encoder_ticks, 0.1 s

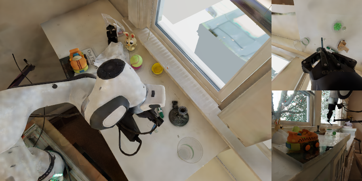R joints -11 -23 -19 -144 -32 141 1, 420 -279 145, 20 -36 -91, 17 93 -33, 7. Camera 203 -356 811, 35 29 -89, 65 -76 1
1926,1786,1834,405,1688,3647,2058,7

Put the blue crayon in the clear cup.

1902,1822,1804,468,1731,3666,2118,0
